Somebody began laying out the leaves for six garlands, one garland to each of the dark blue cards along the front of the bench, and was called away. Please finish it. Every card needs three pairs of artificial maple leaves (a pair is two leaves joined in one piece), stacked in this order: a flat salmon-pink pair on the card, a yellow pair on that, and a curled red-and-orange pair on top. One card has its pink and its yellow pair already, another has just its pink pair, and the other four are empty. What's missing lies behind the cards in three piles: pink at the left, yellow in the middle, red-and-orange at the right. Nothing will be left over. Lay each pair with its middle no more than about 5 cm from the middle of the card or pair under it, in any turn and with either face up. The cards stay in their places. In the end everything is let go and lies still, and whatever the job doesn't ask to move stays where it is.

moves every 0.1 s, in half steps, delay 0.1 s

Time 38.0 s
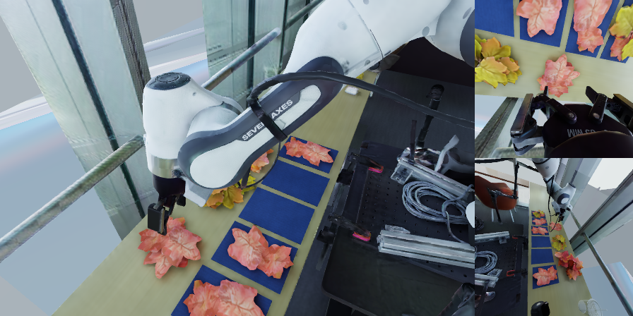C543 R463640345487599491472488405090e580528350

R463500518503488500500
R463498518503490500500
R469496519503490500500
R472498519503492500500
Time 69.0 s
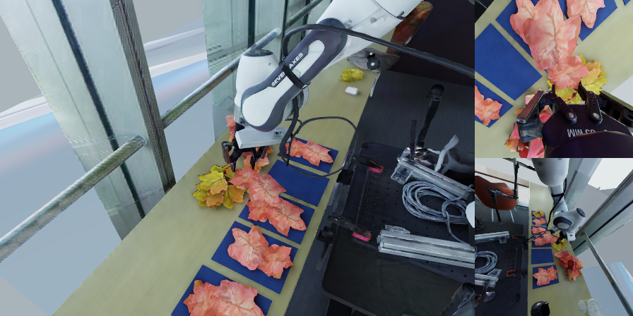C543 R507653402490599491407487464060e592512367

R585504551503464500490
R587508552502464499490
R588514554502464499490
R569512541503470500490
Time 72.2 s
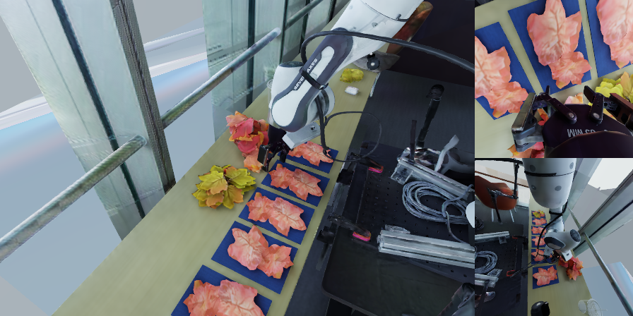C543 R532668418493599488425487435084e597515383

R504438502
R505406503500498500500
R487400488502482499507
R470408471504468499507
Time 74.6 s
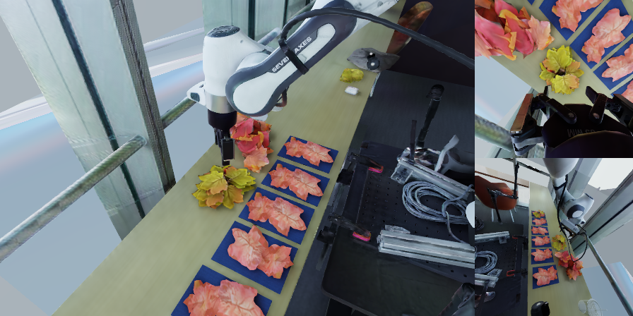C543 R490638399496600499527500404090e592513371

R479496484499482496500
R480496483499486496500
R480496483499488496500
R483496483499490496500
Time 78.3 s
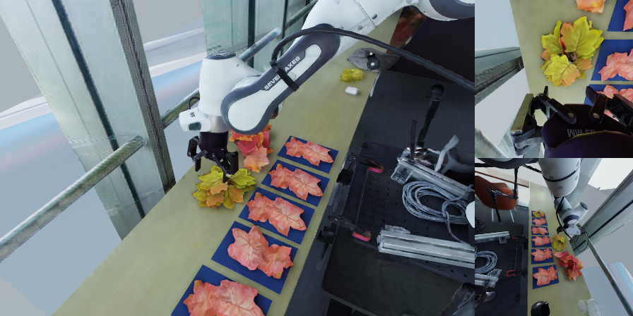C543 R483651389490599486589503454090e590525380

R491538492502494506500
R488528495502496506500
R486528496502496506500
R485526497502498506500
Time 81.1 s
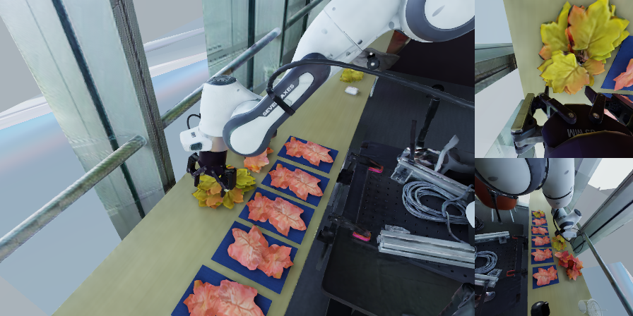C543 R481663387488598487591506458082e586533381

R503502503500500500467
R503502503500500500477
R503502503500500500478
R503502503500500500478
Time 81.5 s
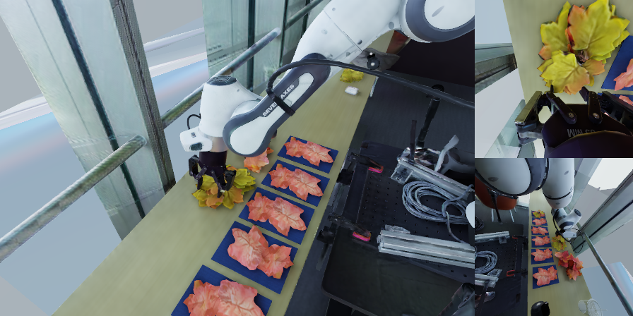C543 R481663387488598487590506458066e586533381

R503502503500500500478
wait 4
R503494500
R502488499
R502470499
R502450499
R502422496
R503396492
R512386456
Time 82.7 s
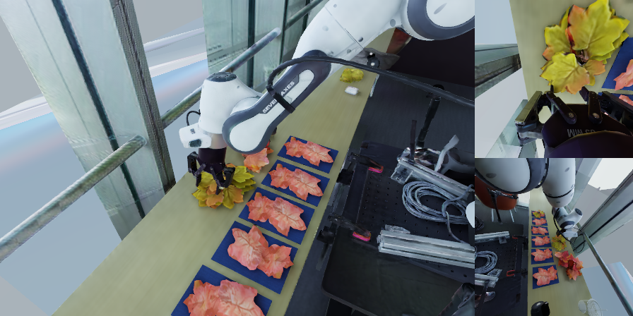C543 R479660388486598488590508458065e587532381

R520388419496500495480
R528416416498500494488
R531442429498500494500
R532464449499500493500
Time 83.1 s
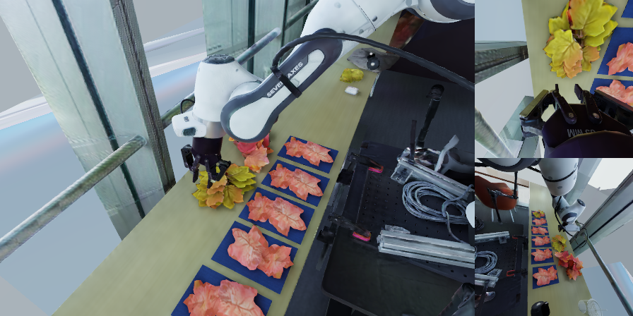C543 R477648381484598488590509458044e589524379

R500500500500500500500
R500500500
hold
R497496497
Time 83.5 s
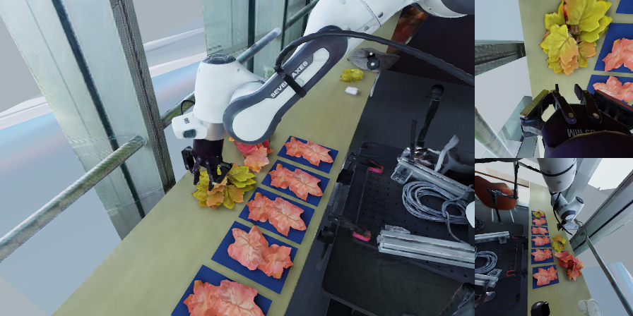C543 R478647379485598488590509458044e589522377

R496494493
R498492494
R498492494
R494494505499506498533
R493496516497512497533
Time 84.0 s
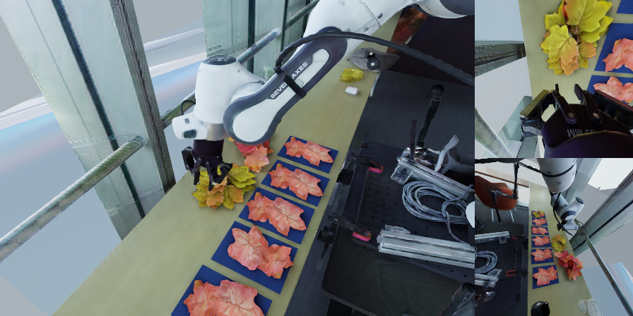C543 R478647379485598488590509458046e589522377

R491498529495528494530
R490500538491540489520
R491504542488548486511
R490506540488552486500
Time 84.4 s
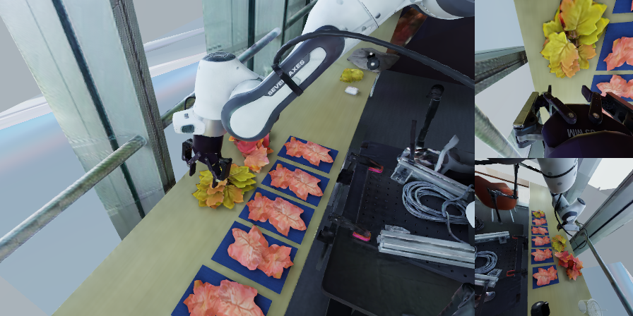C543 R478647384485598489584507446076e589523378

R487508537488554486500
R485508534487554485500
R483508533487554485500
R483508533488554484500
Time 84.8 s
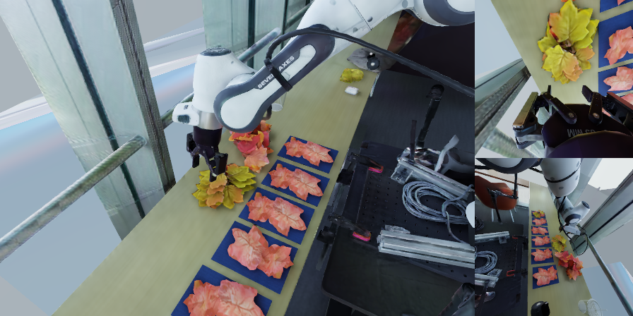C543 R477648391487598487567499426077e588526379

R483510533490556485500
R482512531490556485500
R481522530491548487500
R479532531492542488500
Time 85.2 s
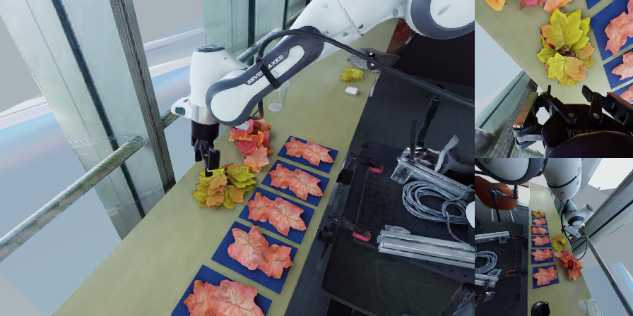C543 R476650398489599487544493411077e586531379

R480544517492528491500
R481550503495516494500
R485542492496508495500
R485536486496504495500
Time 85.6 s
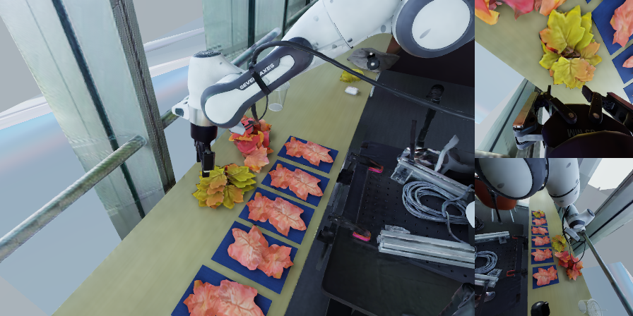C543 R475656401491599486532490406077e584538379

R488528486
R490520488
R492518491
R493516492
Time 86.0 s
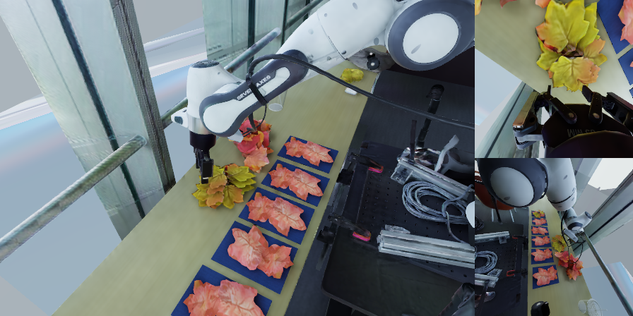C543 R474661400491599486531489406077e583543379

R493514492
R493514492
R493514492
R495508491
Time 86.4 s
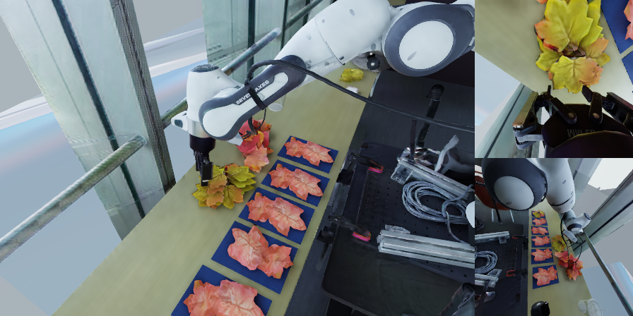C543 R474663400491599485531489406077e582545379

R496504493
R496500493
R495498494
R495496494
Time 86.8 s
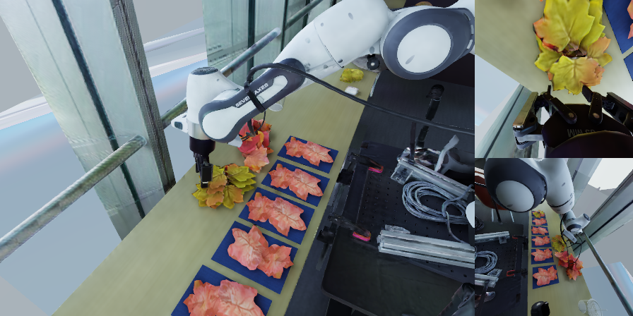C543 R473664400491599485531489406077e582547379

R498498494
R499498496
hold
hold
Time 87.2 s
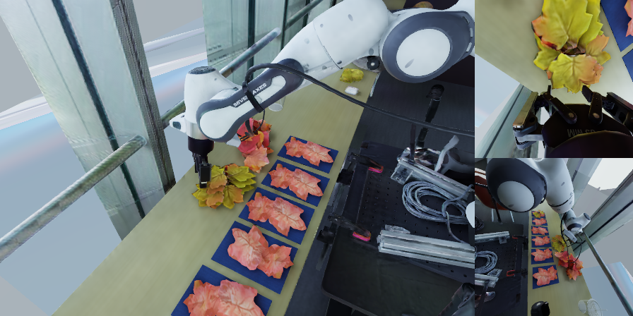C543 R473664399492599485530488405077e581547378

hold
hold
R505504503
R507506505
R507506505500500500460
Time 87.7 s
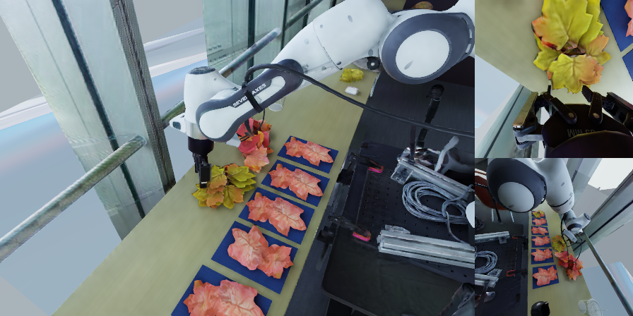C543 R473664399492599485530488405077e581548378

R504504505498500501460
R503502503500500503462
R501500502500500503473
R501500502500500503479
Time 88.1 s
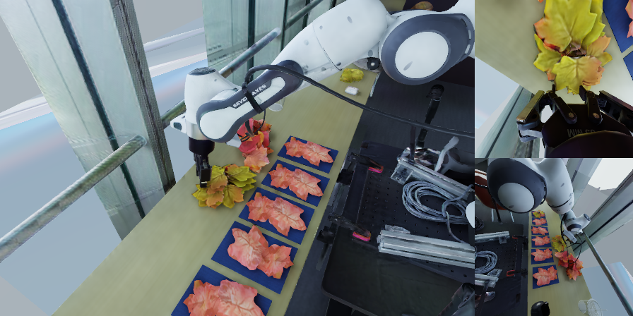C543 R473665400493599485529488405058e581548378

R501500502500500503479
R501500502500500503479
hold
hold
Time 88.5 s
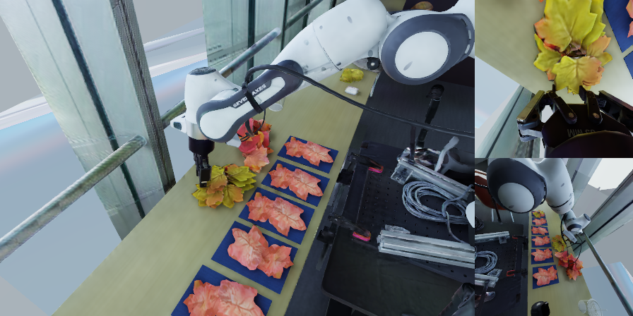C543 R473665400492599485529488405058e581548378

R504500499
R506500498
R506494498
R506486498
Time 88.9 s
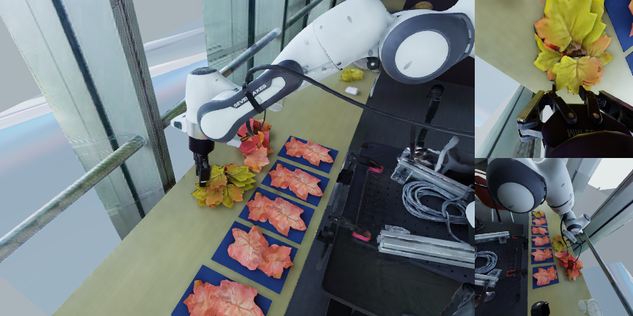C543 R473665400491599485529488405058e582548378

R507468496
R506450495
R505422493
R504398489
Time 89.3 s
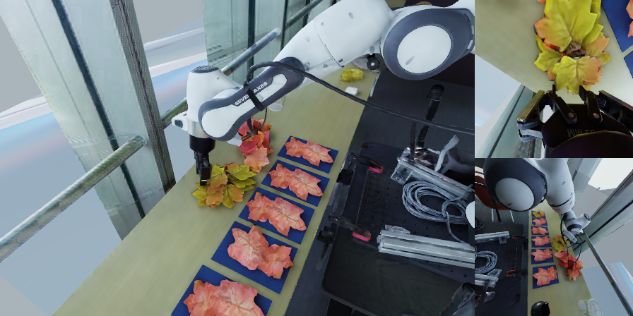C543 R473663401491598485529489405058e582545378

R506392455
R511396424
R517422422498500491490
R521448435498500491490
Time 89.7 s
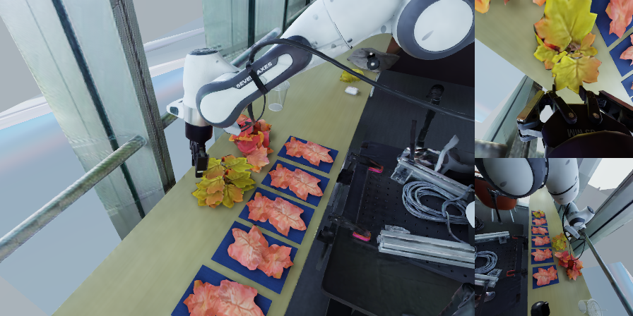C543 R471650396488598485530489405058e584537377

R519470455501500492490
R516482470499502493490
R513484475
R508482482
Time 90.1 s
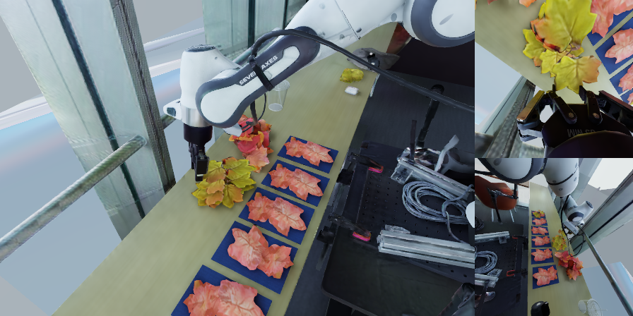C543 R473647390490598484531488406058e584531375

R504480486
R501480489
R499480490
R501482492
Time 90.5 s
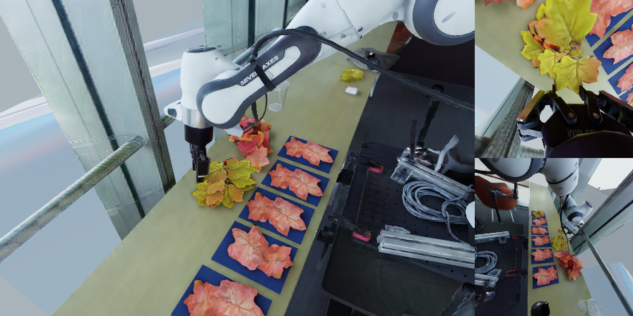C543 R474647389491598484531488406058e584530375

R501482492
R501484492
R503488495
R506494498
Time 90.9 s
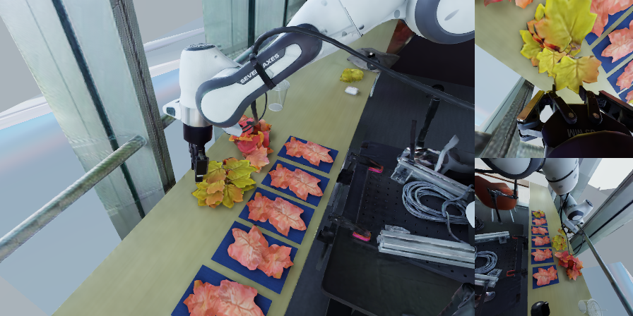C543 R473645388491598484530488405058e585530374

R504500502
R504502505
R501504504
R501504504
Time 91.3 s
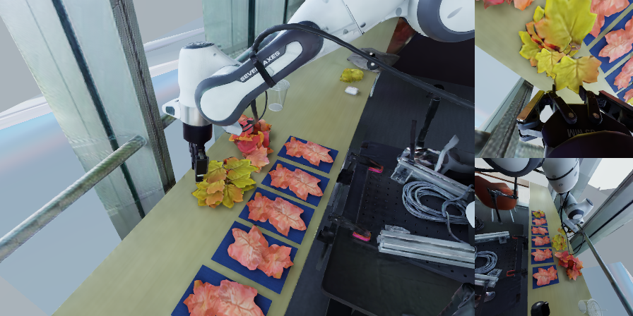C543 R474644387492598484529487405058e585529374

R500502503
hold
hold
hold
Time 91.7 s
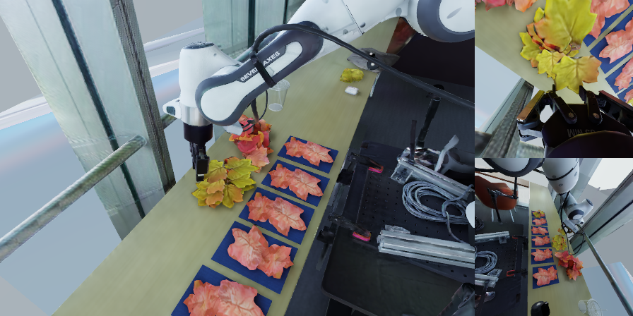C543 R474645387492598484529487405058e585529374

hold
R500504487
R500506476503502500490
R504510449505516496490
R506512427508528493490
R507512413510540494490
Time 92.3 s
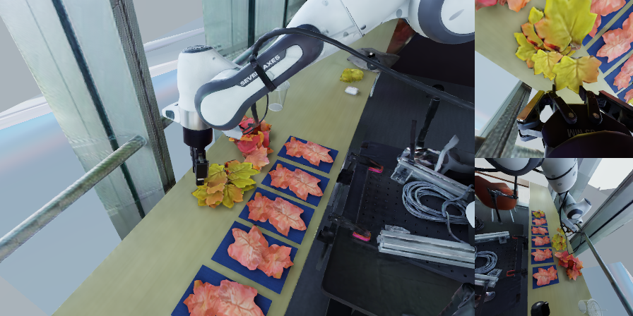C543 R475646383494599485526487404058e584529371

R507512407513546494490
R510510410515552493490
R514510415515552493490
R512510419516554494490
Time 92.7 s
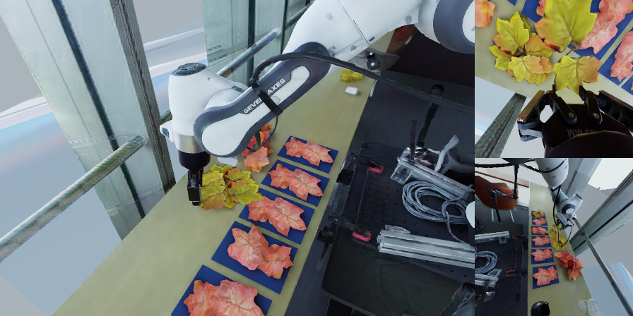C543 R476648368497600491502491400058e582527361

R510512420517554496490
R510514420517554496490
R512516419517552496490
R512520419519552497490
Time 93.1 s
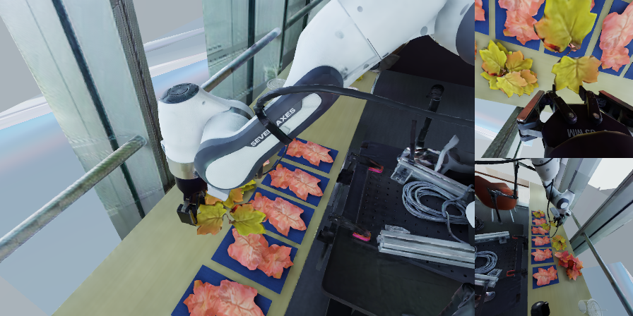C543 R477650355499600499474499403058e581526350

R512522419519552497490
R512528419519552497490
R509534418519552497490
R507540423519548497490
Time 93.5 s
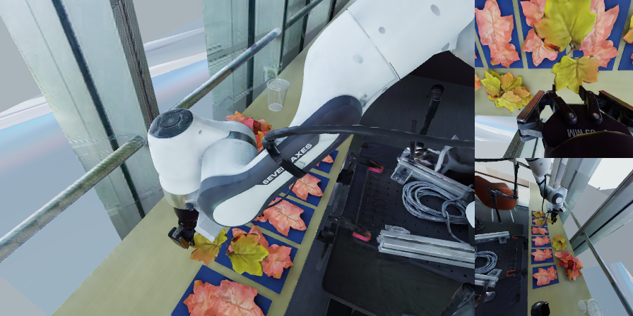C543 R479651341501600507449506414058e581526339

R501546428518544500490
R495548439516532500490
R491548450511522501490
R489548462507512499490
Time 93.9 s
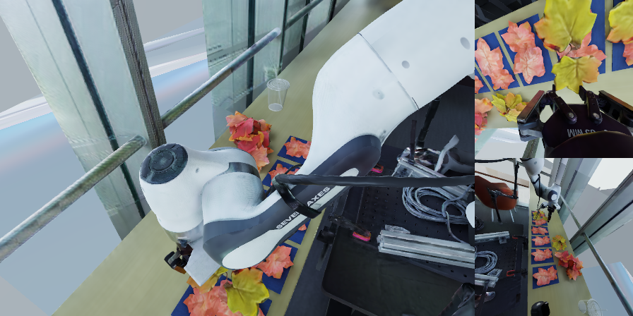C543 R482654329504599513432512428058e582529331

R488546474506506500490
R486544483
R487544488
R487542490
